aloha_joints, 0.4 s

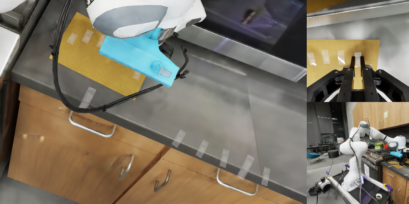R joints 40 51 -72 -126 73 130 -47, 486 -285 169, 12 -6 -99, -48 -87 -1, 13. Camera 3 2 1008, 39 -33 -86, -13 -95 30
[0.705, 0.889, -1.251, -2.195, 1.269, 2.261, -0.828, 0.14]

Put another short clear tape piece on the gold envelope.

[0.705, 0.889, -1.251, -2.195, 1.269, 2.261, -0.827, 0.34]
